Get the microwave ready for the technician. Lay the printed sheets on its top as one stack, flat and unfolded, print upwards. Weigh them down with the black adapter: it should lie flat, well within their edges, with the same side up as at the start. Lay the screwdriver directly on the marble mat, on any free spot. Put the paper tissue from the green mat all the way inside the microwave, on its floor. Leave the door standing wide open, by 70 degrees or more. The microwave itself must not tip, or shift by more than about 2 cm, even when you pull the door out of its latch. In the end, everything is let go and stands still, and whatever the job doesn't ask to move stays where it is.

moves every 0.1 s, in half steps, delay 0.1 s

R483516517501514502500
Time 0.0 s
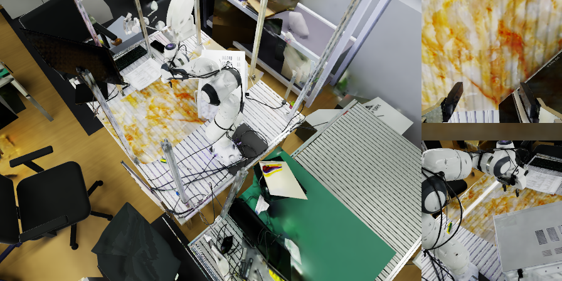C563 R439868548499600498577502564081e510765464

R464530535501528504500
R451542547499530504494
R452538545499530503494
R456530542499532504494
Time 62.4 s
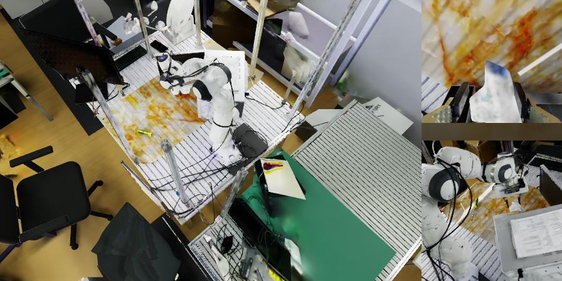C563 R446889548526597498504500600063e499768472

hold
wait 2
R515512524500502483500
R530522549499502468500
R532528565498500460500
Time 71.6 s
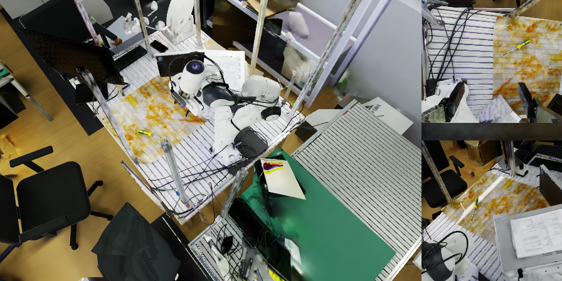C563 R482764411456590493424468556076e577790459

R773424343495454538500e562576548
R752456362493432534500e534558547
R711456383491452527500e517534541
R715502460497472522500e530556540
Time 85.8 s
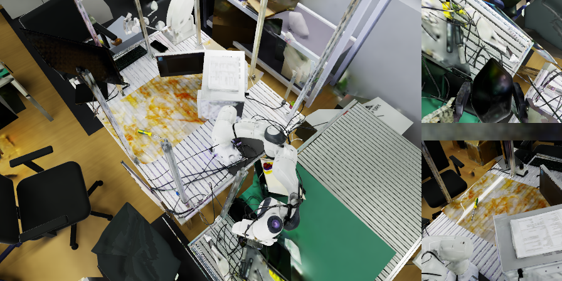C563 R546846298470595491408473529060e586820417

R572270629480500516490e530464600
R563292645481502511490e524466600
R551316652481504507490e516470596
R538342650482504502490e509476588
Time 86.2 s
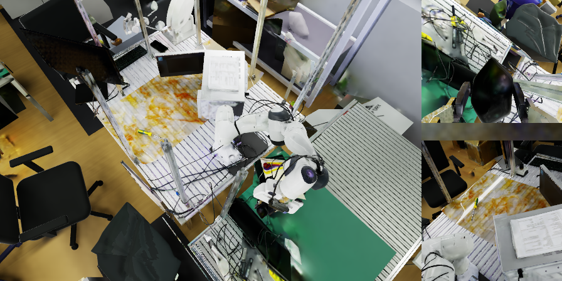C563 R560800327462589476411470534060e591813437

R525374638483504500490e503480578
R513404617487504498490e499486562
R504436588491504499490e497490546
R499466549e497494522
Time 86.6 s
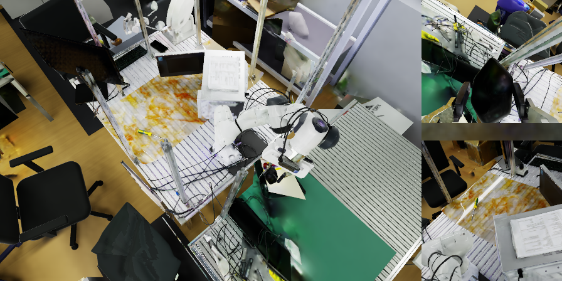C563 R565777354462587467411476538060e591809451

R497490514e499498504
R495502498
R494500496
hold
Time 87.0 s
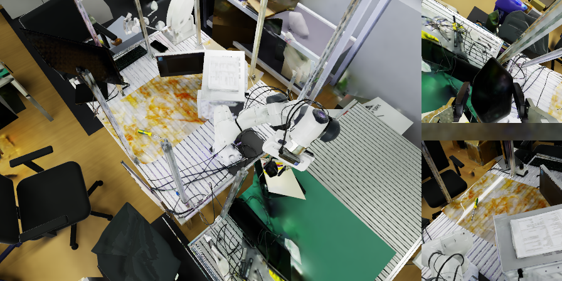C563 R565777354462587468411475539060e591808452

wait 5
R461482504497508497490e495490493
R356442518488532490490e479466471
R218398560477562478490e454432444
R289428547486542484490e462444459
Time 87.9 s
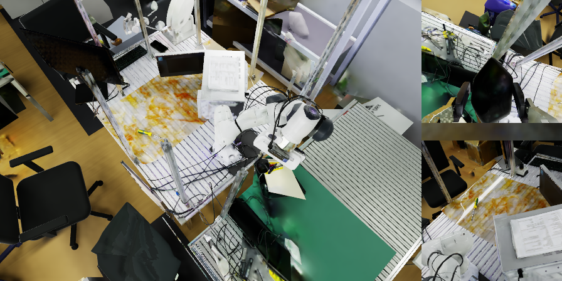C563 R536766360459586470423486562060e588804448

R258436601483554483490e448438455
R210448699476594481490e439440454
R255466674483562483490e447450460
R261500710482558473490e418426468
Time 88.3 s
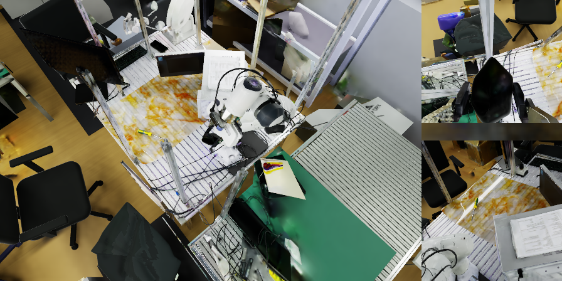C563 R478756395463589476458507590060e576791438

R319526776481594477490e428448477
R378530738488562485490e454470478
R399552715484544480490e436454500
R450550684491560482490e451470501
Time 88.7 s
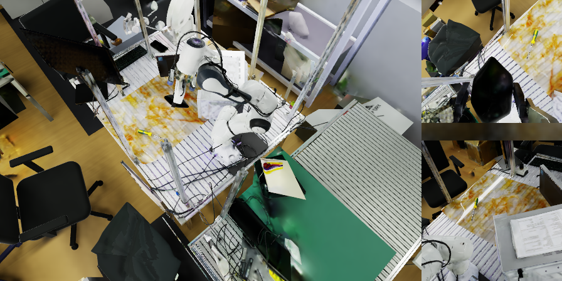C563 R451762439465593484509520598060e561779434

R479554693492546484490e461480493
R483528581494512494490e476484504
R493496488
R511490479
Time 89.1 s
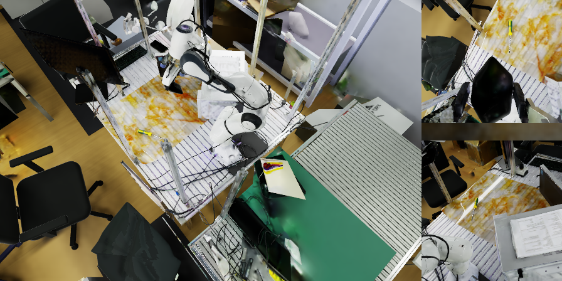C563 R448768462469594488530521593060e555775435

R505502502
R492504507
R493500498
R502496495
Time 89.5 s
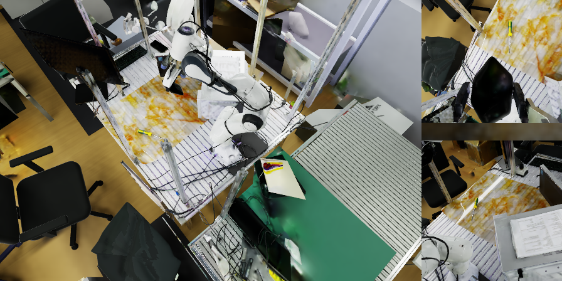C563 R447769463469594488530521593060e556776434

R504500499
hold
hold
hold
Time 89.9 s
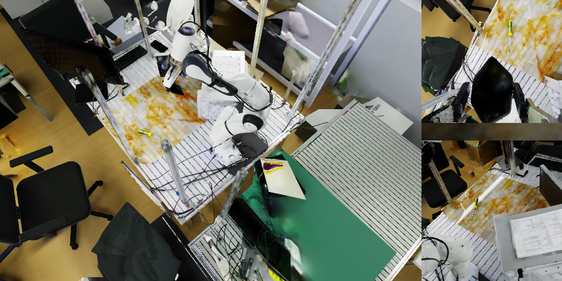C563 R448769463469594488530522593060e556776434

hold
R492512541497510497490e488492502
R479550654491540493490e458476509
R495614802486572484490e422458524
R503594725491548488490e440468522
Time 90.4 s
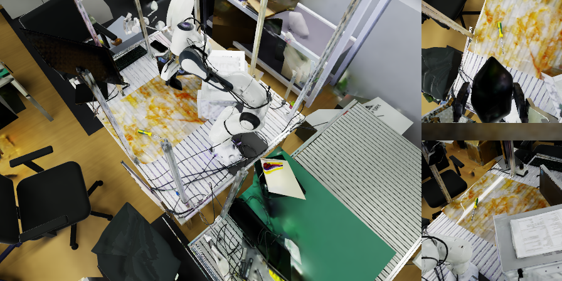C563 R447779494471595491557524578060e550773436

R562626746489556483490e435470537
R663672784490592472490e434474547
R653658745490562478490e443478542
R686680694488554479490e445480565
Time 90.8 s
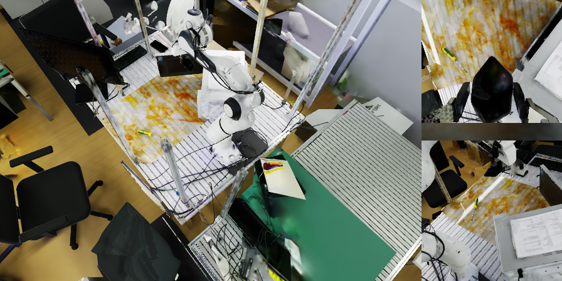C563 R475816552484598493592517536060e535767446

R726656629492574467490e462490554
R720636603492548477490e475494541
R679624558491532488490e480496545
R580550516496528484490e489500523
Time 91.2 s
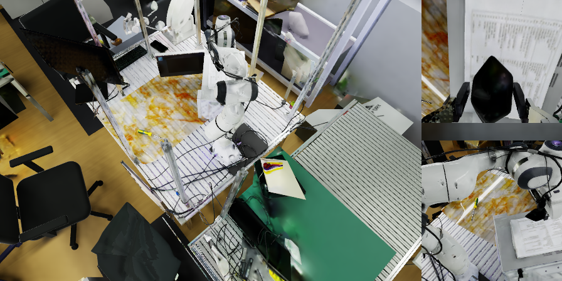C563 R510840569496600492600505503060e529765455

R586544507494516489490e494500517
R532516505
R478486497
R492494496
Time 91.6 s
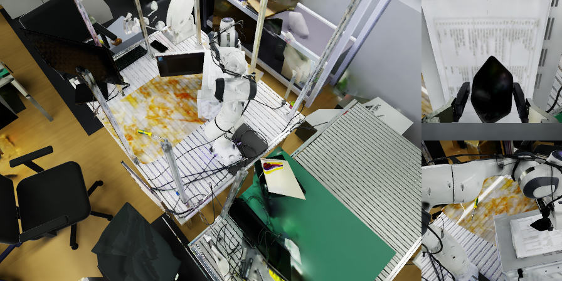C563 R520845570499599489600500496060e528765458

R512504498
hold
R491498499
hold
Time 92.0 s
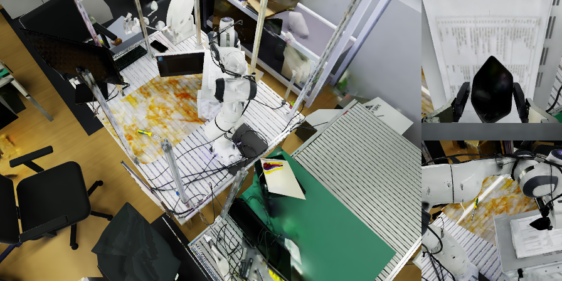C563 R520845570500599489600500496060e528765458

hold
hold
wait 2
R498518501
R498534501
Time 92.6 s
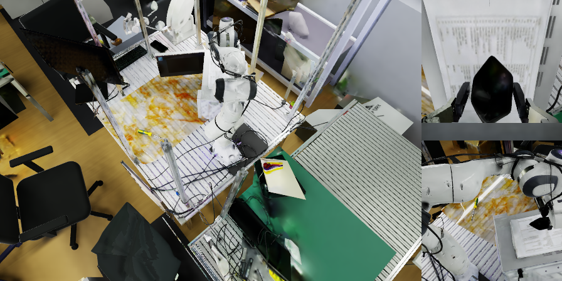C563 R521847569500599489600500496060e528765458

R499546503
R499542504
R499522503
R499520503
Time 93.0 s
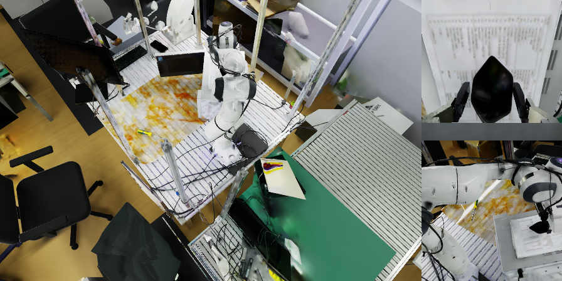C563 R521854569500599489600500496060e527765459

R501520502
R501526502
R499518503
R499512503
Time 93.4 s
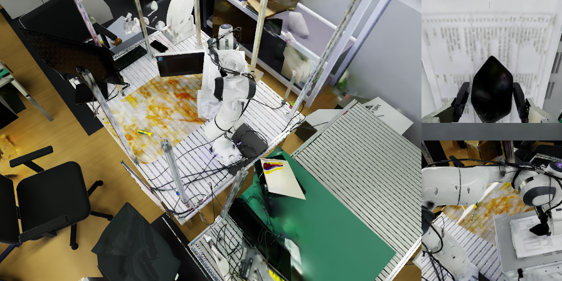C563 R521857569500599489600500496060e527765460

R499512503
R499516503
R499514503
R499510503
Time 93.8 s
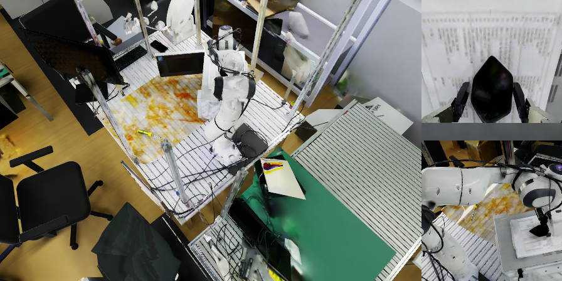C563 R521860569500599489600499496060e527765460

R499508503
R499508503
R499506503
hold
